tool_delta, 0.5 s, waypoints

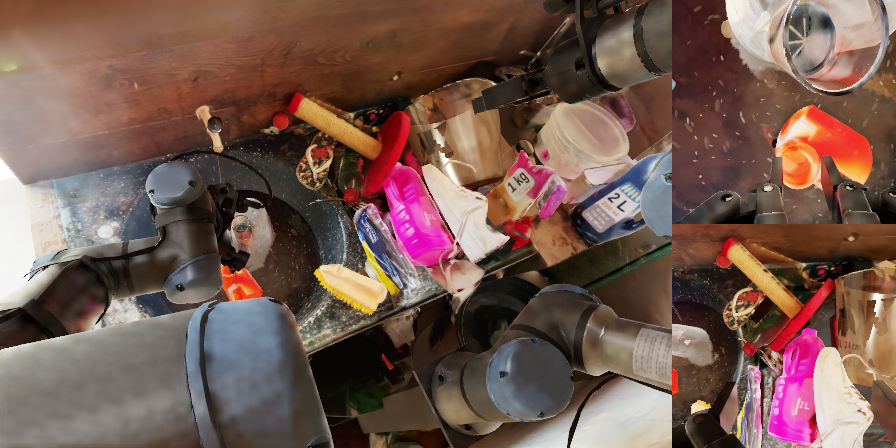R 322 383 447, -22 88 43, 90 1 43, 88. L -74 809 327, 19 98 2, 93 -18 -33, 27. Camera 794, 17 86 48, 98 -20 0

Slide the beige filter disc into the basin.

L482495477501499498499
